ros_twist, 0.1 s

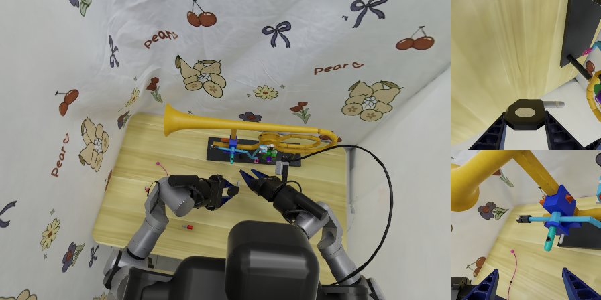R 419 -7 246, 67 67 -31, 36 -67 -65, 60. L 364 46 170, 33 -57 -75, 87 -11 47, 37. Camera 20 56 1292, 41 2 -91, 7 -100 1

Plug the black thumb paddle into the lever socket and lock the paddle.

right_twist: {linear: {x: 0.120, y: -0.013, z: 0.014}, angular: {x: 0.16, y: 0.02, z: 0.11}}
right_gripper: {position: 0.059}
left_twist: {linear: {x: 0.025, y: 0.033, z: 0.044}, angular: {x: 0.27, y: -0.11, z: -0.35}}
left_gripper: {position: 0.000}
